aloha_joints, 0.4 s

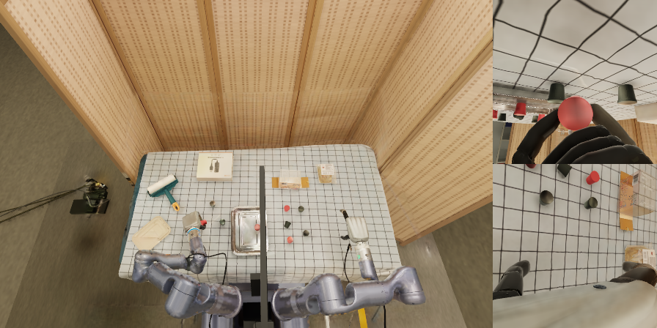R joints 5 -66 2 -93 -86 84 -8, 333 -389 176, 42 37 -83, 88 4 47, 104, tips -7 68 140, -12 157 139, -25 79 102, -36 78 79, -53 79 71. L joints -29 -92 -22 -110 22 86 52, 362 269 61, 37 -65 -67, 86 51 -2, 23, tips 32 94 112, 60 115 132, 54 76 86, 61 79 67, 72 81 52. Camera -83 13 1416, 50 3 -86, 3 -100 -2
[-0.510, -1.614, -0.388, -1.921, 0.391, 1.495, 0.914, 0.23, 0.032, 0.094, 0.112, 0.060, 0.115, 0.132, 0.054, 0.076, 0.086, 0.061, 0.079, 0.067, 0.072, 0.081, 0.052, 0.090, -1.146, 0.034, -1.625, -1.493, 1.466, -0.144, 1.00, -0.007, 0.068, 0.140, -0.012, 0.157, 0.139, -0.025, 0.079, 0.102, -0.036, 0.078, 0.079, -0.053, 0.079, 0.071]

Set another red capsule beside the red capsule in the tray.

[-0.668, -1.569, -0.350, -1.982, 0.290, 1.487, 1.121, 0.06, 0.032, 0.094, 0.112, 0.060, 0.115, 0.132, 0.054, 0.076, 0.086, 0.061, 0.079, 0.067, 0.072, 0.081, 0.052, 0.090, -1.146, 0.034, -1.625, -1.493, 1.466, -0.144, 1.00, -0.007, 0.068, 0.140, -0.012, 0.157, 0.139, -0.025, 0.079, 0.102, -0.036, 0.078, 0.079, -0.053, 0.079, 0.071]
